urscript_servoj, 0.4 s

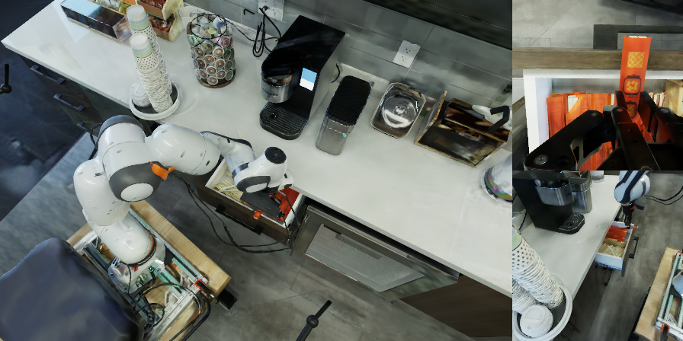R joints -3 11 -24 -135 2 138 -41, 421 -230 -18, -14 -1 -99, -20 98 2, 19. Camera 36 -515 1198, 36 30 -89, 65 -76 1
servoj([-0.0548, 0.1857, -0.4189, -2.3503, 0.0322, 2.4169, -0.7134])
rq_move(200)

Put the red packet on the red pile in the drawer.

servoj([-0.0756, 0.3469, -0.3433, -2.2523, 0.2032, 2.5615, -0.7875])
rq_move(254)
